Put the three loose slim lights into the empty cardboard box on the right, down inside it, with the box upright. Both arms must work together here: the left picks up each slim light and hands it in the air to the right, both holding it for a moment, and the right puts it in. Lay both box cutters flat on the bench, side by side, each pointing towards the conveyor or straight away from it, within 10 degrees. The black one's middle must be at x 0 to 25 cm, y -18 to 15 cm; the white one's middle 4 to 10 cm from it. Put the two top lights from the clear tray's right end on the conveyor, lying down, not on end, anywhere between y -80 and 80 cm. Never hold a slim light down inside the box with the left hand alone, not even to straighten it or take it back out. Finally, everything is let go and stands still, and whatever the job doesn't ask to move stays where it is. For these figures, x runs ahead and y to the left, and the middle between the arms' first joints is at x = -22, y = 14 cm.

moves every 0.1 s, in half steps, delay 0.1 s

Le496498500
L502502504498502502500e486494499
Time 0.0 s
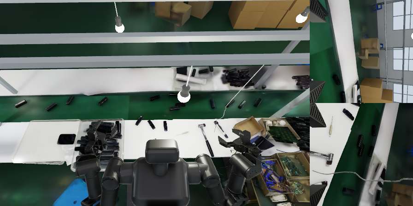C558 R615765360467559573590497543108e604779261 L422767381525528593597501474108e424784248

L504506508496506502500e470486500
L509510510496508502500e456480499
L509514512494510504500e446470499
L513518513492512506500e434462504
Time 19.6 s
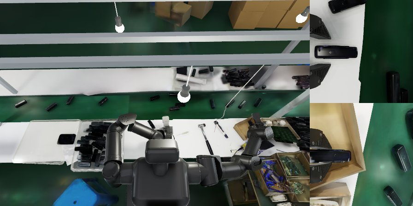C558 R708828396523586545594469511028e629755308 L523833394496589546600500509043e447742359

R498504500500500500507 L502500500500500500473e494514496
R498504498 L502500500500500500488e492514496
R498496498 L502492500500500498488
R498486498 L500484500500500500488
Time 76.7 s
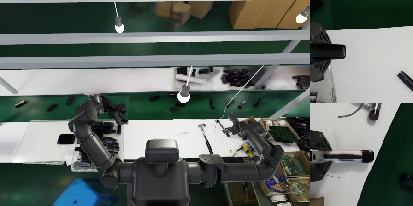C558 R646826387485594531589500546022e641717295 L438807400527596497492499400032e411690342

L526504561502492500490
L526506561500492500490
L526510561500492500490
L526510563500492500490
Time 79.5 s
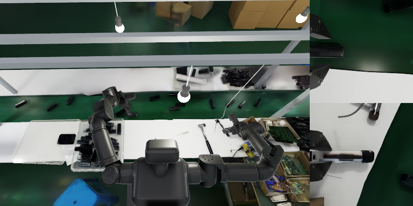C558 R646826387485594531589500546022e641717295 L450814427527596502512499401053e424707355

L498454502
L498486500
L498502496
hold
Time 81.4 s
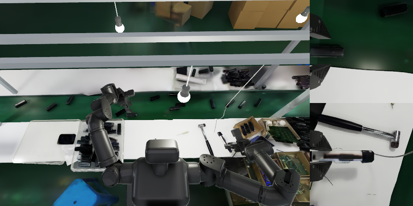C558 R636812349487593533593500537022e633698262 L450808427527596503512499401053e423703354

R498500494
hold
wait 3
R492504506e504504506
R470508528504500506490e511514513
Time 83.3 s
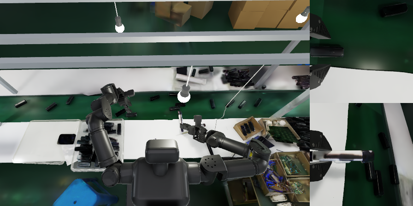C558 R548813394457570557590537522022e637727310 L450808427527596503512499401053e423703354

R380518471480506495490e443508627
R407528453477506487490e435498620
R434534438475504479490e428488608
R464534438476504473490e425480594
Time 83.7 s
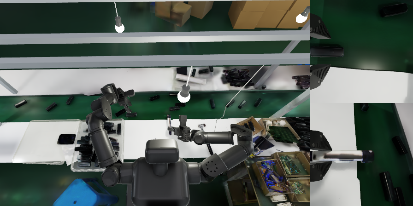C558 R530819385468582547594532509022e625728334 L450808427527596503512499401053e423703354

R487532441480502469490e426476580
R505528444484502467490e430476568
R517520453488502469490e437476554
R522512463492500472490e448478541
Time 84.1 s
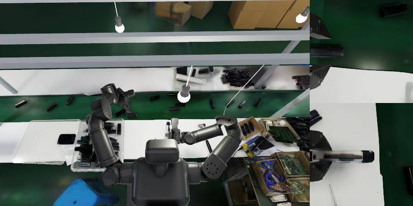C558 R531825374490593536599510503022e612724348 L450808427527596503512499401053e423703354

R521506475495500478490e462482528
R513504485497500488490e477490515
R504502496e490496507
hold
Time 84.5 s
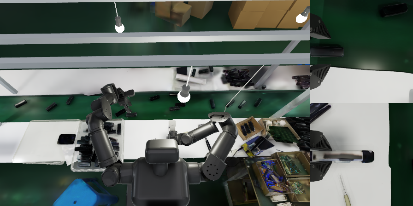C558 R534826371499594534600500502022e606722352 L450808427527596503512499401053e423703354

hold
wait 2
R502512500
R502522500
R502524500
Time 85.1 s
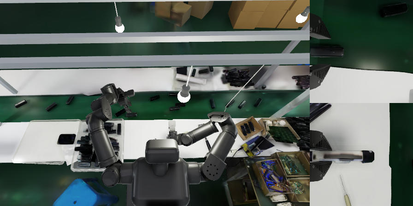C558 R535828371499594534600500502022e605723353 L450808427527596503512499401053e423703354

R500522500
R500522500
R500518500
R500514500
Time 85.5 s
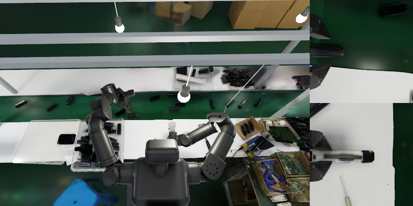C558 R535831370499594534600500502022e604725353 L450808427527596503512499401053e423703354

R500510500
R500506500500500500523
R498502500500500500523
R498500500500500500518
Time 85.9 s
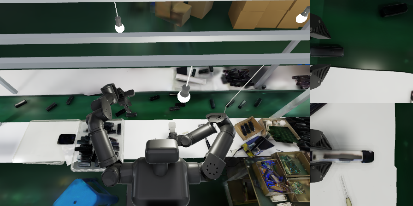C558 R535832370499594534600500502037e604726353 L450808427527596503512499401053e423703354

R500500500500502500507
R500492500
R498484500
R498474502
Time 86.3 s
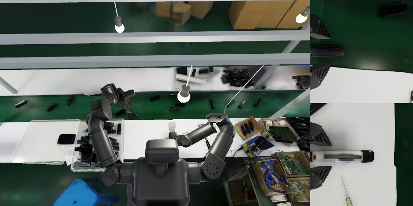C558 R535831370500594534600500502044e604725353 L450808427527596503512499401053e423703354

R500470502
R500468502
R500468502
R500478502
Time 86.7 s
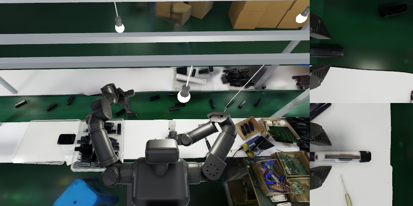C558 R535825370500594534600500502044e605722353 L450808427527596503512499401053e423703354

R498490502
hold
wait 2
R486496497500490500500e492492504
R447494489500466502500e471474518
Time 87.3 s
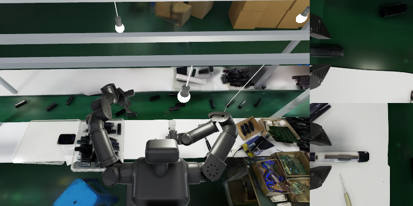C558 R534824370499594534600500504044e604719354 L450808427527596503512499401053e423703354

R410494473498438502500e444454529
R407498453496424498500e424438534
R429500442494424494500e418432529
R461504442491436490500e427438518
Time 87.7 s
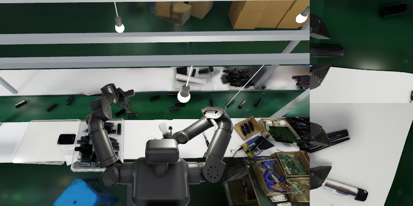C558 R515824360483595524585502552044e593711358 L450808427527596503512499401053e423703354

R488504465495460490500e450458509
R499502490500484494500e478482503
hold
hold
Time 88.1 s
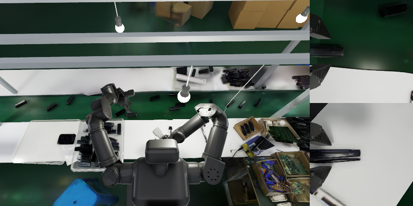C558 R514824355483597519575500566044e586705360 L450808427527596503512499401053e423703354

hold
hold
R500512500500500500515
R500522500500500500515
R502528498498500500512
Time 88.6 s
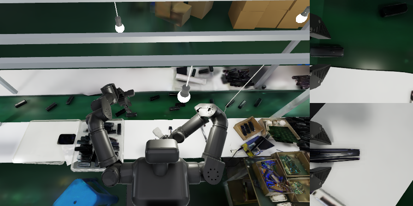C558 R514826356483597520575499566054e585706360 L450808427527596503512499401053e423703354

R502518498498500500505
R502516498
R498518498
R500520498
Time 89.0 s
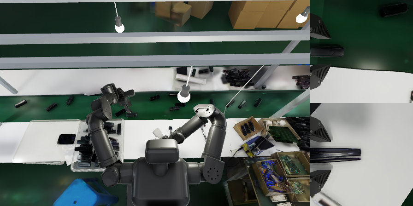C558 R514830356483597519575500566059e584708361 L450808427527596503512499401053e423703354

R500518498
R502516498
R502514498
R500508498500500500460
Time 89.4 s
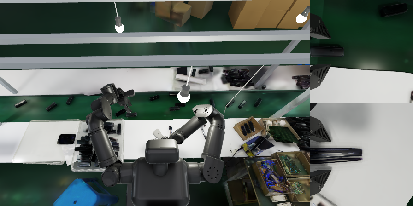C558 R514833355483597519575500566059e583710361 L450808427527596503512499401053e423703354

R500504498500500500460
R500502500500500500465
R500500500500500500481
R500492500500500500481
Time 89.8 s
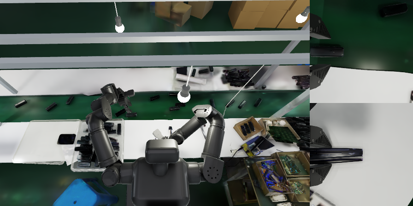C558 R514833355483597519575500566035e583710361 L450808427527596503512499401053e423703354

R500484500500500500481
R500474500e516488495
R500470502e518486493
R498476500
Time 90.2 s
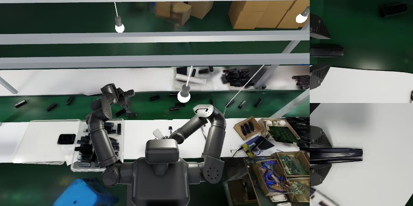C558 R514829355483597519575500567035e585709361 L450808427527596503512499401053e423703354

R496486500
R498494500
hold
hold
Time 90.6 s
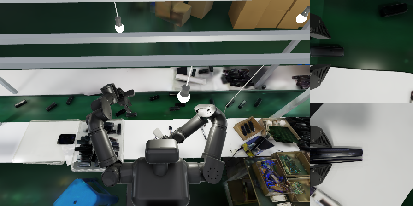C558 R514828355483597519575500567035e586709361 L450808427527596503512499401053e423703354

R493496516502512502490e504510500
R483492557504540506490e514534501
R485492595504572508490e522560499
R508496606500588504490e528574496
R531504582494584500490e526570493
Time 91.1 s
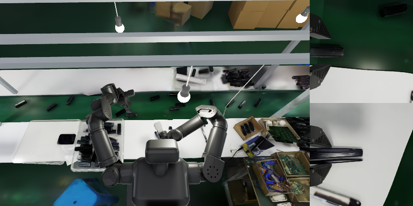C558 R514826372492596528596500527035e589716360 L450808427527596503512499401053e423703354

R531506546492558498490e520548493
R513504515496524500490e508522496
hold
hold
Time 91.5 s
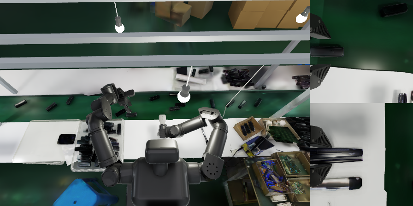C558 R518827378500597526600500502035e591724359 L450808427527596503512499401053e423703354

hold
hold
R500512500
R500524500
R504532498
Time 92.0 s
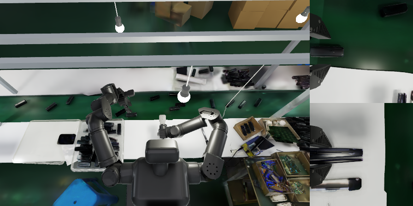C558 R518829378499597526600500502035e591725359 L450808427527596503512499401053e423703354

R504524498
R502516500
R500510502
R500506500500500500520
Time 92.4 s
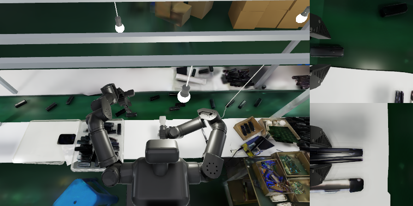C558 R518833378499597526600500502035e591726360 L450808427527596503512499401053e423703354

R500502500500500500520
R500500500500500500517
R500500500500500500507
R500492500
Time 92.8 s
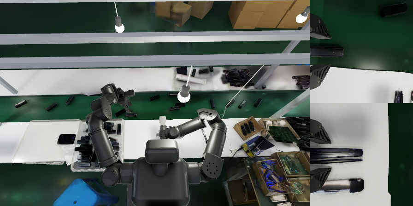C558 R518833378499597526600500502054e591726360 L450808427527596503512499401053e423703354

R500484500
R500474500
R500470502
R500468502
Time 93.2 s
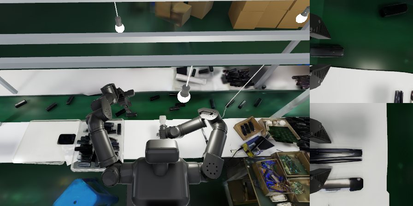C558 R518829377499597525600500502054e591724359 L450808427527596503512499401053e423703354

R500468502
R500468500
R500474502
R500474502
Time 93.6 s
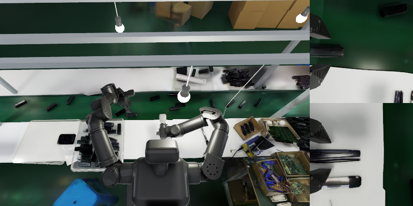C558 R518823377499597526600500502054e593721359 L450808427527596503512499401053e423703354

R502470500
R500468500
R500468502
R500468502
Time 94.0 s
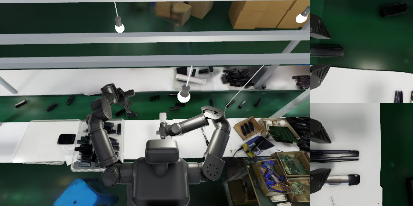C558 R518818377499597525600500502054e594719359 L450808427527596503512499401053e423703354

R500474502
R500486500
R502494500
hold
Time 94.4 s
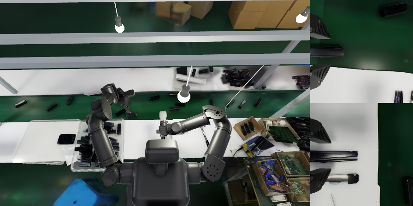C558 R518814377499597526600500502054e595717358 L450808427527596503512499401053e423703354

hold
hold
hold
hold
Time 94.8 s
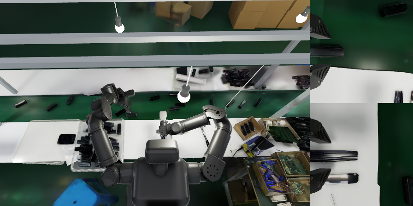C558 R518814378499597526600500502054e595717358 L450808427527596503512499401053e423703354

hold
hold
hold
hold
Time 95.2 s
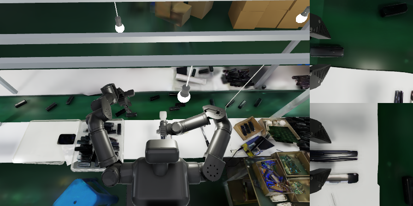C558 R518814378499597526600500502054e595717358 L450808427527596503512499401053e423703354

hold
hold
hold
hold
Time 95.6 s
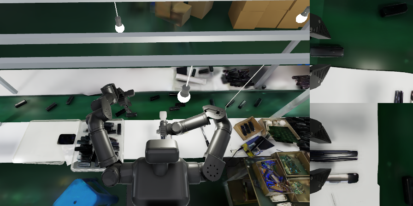C558 R518814378499597526600500502054e595717358 L450808427527596503512499401053e423703354

done
